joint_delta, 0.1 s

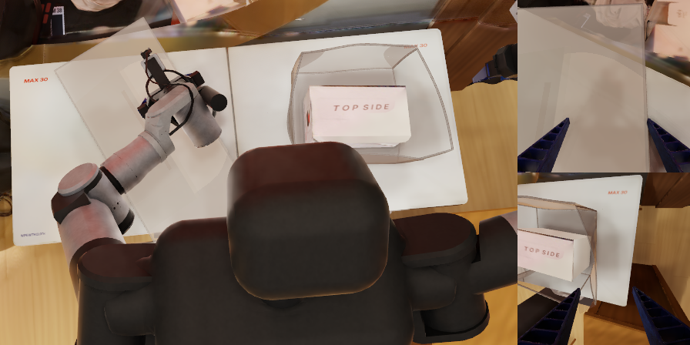R joints -46 -95 44 -73 -117 80 -104, 344 -467 260, 11 29 -95, 8 -96 -28, 67. L joints -40 28 -53 -77 4 75 1, 468 217 14, 53 33 -78, 49 -87 -4, 102. Camera 40 23 1239, 16 -1 -99, -9 -100 0

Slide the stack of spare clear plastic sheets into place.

R500500500500500500500501 L518519507481501514489499
